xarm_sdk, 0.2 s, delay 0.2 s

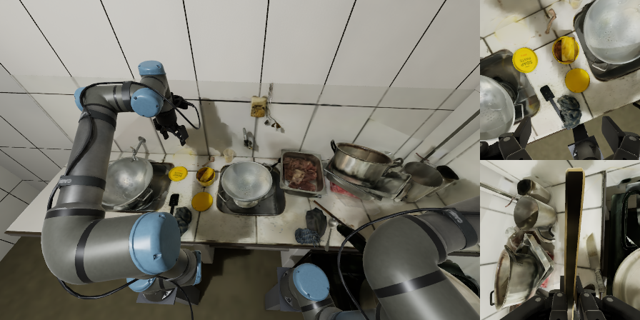R 145 -867 476, 48 -16 -86, -88 -5 -48, 12. L 455 257 442, 2 0 -100, -40 -92 -1, 88. Camera -121 -46 984, 67 2 -75, 4 -100 1
right.set_servo_cartesian([144.9, -867.4, 475.9, -150.9, -9.2, -91.8])
right.set_gripper_position(112)
left.set_servo_cartesian([454.8, 257.5, 442.1, -179.7, -0.8, -23.3])
left.set_gripper_position(850)

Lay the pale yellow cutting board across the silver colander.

right.set_servo_cartesian([148.5, -846.7, 492.5, -151.6, -9.6, -92.7])
right.set_gripper_position(5)
left.set_servo_cartesian([456.2, 256.3, 443.0, -180.0, -0.4, -23.7])
